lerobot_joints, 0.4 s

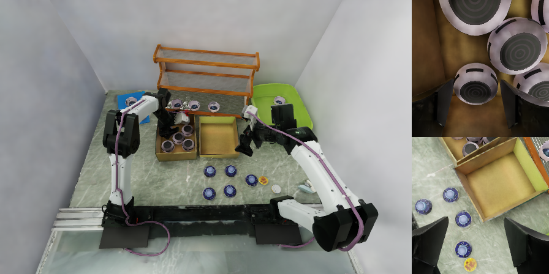R joints 11 65 59 -42 -39 -35, 257 -159 213, 38 72 -58, 88 -47 0, 87. L joints -15 130 102 -57 18 70, 424 176 21, 1 -32 -95, -100 -8 1, 74. Camera -129 6 854, 53 -3 -85, -2 -100 2
{"right_j1.pos": 11.4, "right_j2.pos": 65.4, "right_j3.pos": 58.6, "right_j4.pos": -42.2, "right_j5.pos": -39.2, "right_j6.pos": -34.6, "right_grip.pos": 100, "left_j1.pos": -15.1, "left_j2.pos": 130.2, "left_j3.pos": 101.9, "left_j4.pos": -57.4, "left_j5.pos": 17.6, "left_j6.pos": 70.1, "left_grip.pos": 85}

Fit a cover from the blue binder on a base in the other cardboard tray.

{"right_j1.pos": 11.4, "right_j2.pos": 65.4, "right_j3.pos": 58.6, "right_j4.pos": -42.2, "right_j5.pos": -39.2, "right_j6.pos": -34.6, "right_grip.pos": 100, "left_j1.pos": -12.9, "left_j2.pos": 117.1, "left_j3.pos": 100.5, "left_j4.pos": -56.0, "left_j5.pos": 17.4, "left_j6.pos": 60.8, "left_grip.pos": 99}
